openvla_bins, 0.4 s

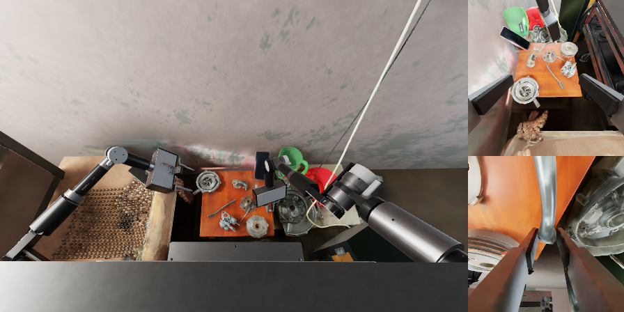R 180 269 1008, 12 79 61, 94 -28 17, 20. L -182 98 831, 72 36 60, 1 85 -52, 82. Base. Camera 1023, -1 -52 -85

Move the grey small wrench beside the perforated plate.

128 132 132 127 128 127 44 128 128 127 128 128 128 255 128 128 128
